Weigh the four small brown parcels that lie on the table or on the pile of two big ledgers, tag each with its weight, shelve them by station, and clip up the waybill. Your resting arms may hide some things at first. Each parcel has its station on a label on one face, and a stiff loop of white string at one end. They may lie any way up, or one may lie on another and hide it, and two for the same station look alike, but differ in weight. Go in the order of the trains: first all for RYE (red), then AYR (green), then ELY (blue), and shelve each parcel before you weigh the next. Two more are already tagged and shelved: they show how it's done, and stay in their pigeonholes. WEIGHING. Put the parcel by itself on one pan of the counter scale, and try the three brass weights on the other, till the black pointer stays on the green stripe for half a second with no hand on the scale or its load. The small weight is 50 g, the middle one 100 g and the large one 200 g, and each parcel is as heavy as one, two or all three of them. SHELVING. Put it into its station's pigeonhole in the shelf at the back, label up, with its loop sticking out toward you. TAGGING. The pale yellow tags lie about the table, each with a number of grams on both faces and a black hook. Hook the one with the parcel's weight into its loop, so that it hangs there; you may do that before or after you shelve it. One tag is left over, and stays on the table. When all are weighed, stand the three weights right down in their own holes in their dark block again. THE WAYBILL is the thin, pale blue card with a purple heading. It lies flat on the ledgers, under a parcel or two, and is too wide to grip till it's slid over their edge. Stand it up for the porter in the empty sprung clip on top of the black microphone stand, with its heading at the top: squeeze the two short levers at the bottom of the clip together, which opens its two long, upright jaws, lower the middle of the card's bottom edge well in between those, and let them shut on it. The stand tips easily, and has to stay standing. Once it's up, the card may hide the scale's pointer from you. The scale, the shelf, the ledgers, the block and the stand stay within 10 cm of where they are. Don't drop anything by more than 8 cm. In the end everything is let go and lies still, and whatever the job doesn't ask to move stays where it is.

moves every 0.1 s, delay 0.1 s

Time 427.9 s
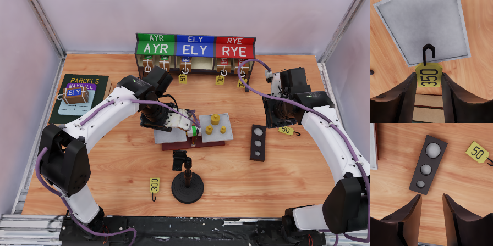C560 R568701367490587548598500520029 L473708371529594516481522404031

L483475560526463459490
L483471564528463459490
L483466569530463458490
L483462573531462458490
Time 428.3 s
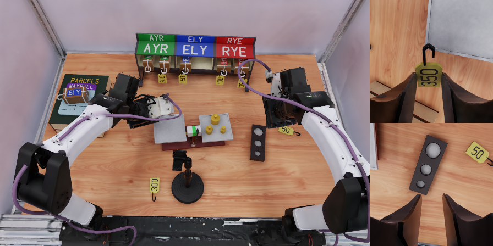C560 R568701367490587548598500520029 L464710380545578543525535410031

L482462574532462458490
L482460575532461458490
L482462576532461458490
L479467578531459458490
